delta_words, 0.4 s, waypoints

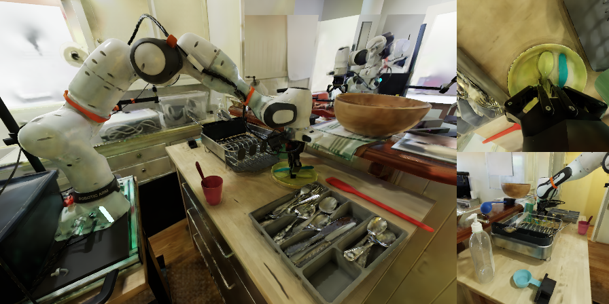R 251 410 598, 4 100 -1, 12 1 99, 15. Camera 426, -2 44 90, 100 5 0

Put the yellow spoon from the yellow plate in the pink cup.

R left 74 up 141 near 31 tipaway 4 cw 3 tipleft 24 close 15
